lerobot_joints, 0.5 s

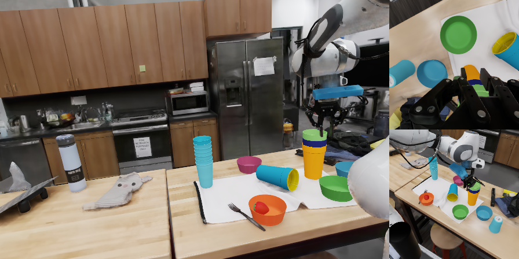R joints -17 -9 -9 -127 -4 118 6, 437 -224 222, -6 -2 -100, 50 87 -5, 31. Camera -207 435 494, 94 -23 -25, -27 -96 -10
{"j1.pos": -16.6, "j2.pos": -8.8, "j3.pos": -9.1, "j4.pos": -127.4, "j5.pos": -4.1, "j6.pos": 117.5, "j7.pos": 6.2, "grip.pos": 35}

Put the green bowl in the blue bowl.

{"j1.pos": -15.3, "j2.pos": -10.7, "j3.pos": -3.6, "j4.pos": -141.6, "j5.pos": -13.0, "j6.pos": 129.5, "j7.pos": 19.6, "grip.pos": 36}
